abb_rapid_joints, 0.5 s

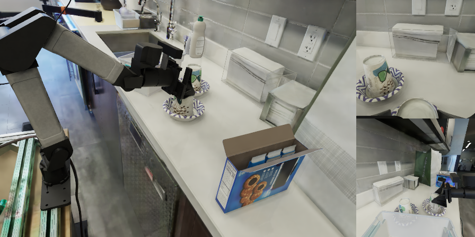R joints 16 83 44 27 -1 0, 430 124 99, 94 28 -21, 29 -96 0, 74. Camera 111 -522 463, 35 75 -56, 92 -37 9
MoveAbsJ [15.7,83.2,44.5,27.0,-1.0,0.1], vmax, fine, tool0;
g_MoveTo 74.0;

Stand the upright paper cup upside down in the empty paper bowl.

MoveAbsJ [15.6,75.1,48.8,12.6,-1.1,-0.1], vmax, fine, tool0;
